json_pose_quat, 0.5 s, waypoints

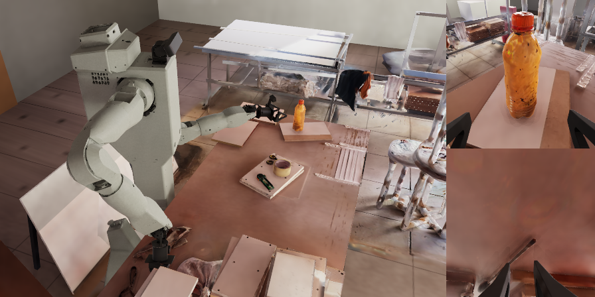R 188 -600 30, 3 -42 -91, 100 5 0, 22. L 640 558 161, 87 44 -21, 45 -89 0, 89. Camera 550 -1527 1307, -10 82 -56, 99 12 0
{"right": {"position": [0.188, -0.600, 0.030], "rotation": [0.159, 0.672, 0.708, -0.148], "gripper": 0.022}, "left": {"position": [0.640, 0.558, 0.161], "rotation": [0.147, -0.756, -0.181, -0.611], "gripper": 0.089}}

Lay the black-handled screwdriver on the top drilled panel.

{"right": {"position": [0.188, -0.604, 0.017], "rotation": [0.160, 0.670, 0.709, -0.150]}, "left": {"gripper": 0.090}}
